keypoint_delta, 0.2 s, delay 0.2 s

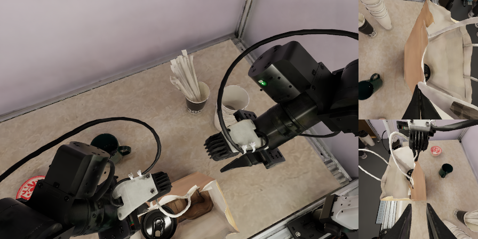R 83 417 117, -64 71 -29, -40 1 92, 29. L -72 482 39, 52 84 12, 41 -12 -91, 2. Camera 762, 0 90 44, 100 0 0

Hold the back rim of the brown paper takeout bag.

R500500500498500504502500496 L495518512493504501496503493
